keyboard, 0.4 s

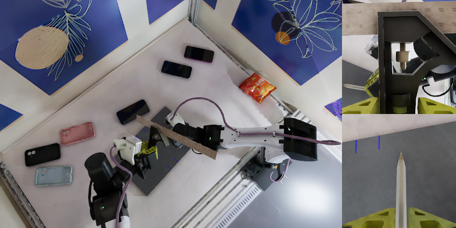R -4 903 194, -59 76 28, 68 28 68, 7. L -64 716 109, 63 38 68, 77 -42 -48, 28. Camera 999, 0 96 29, 100 0 0

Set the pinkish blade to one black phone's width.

R> a49 f10 s23 i9 q3 j1 x7 L> a12 r17 w3 i3 q3 l9 x28
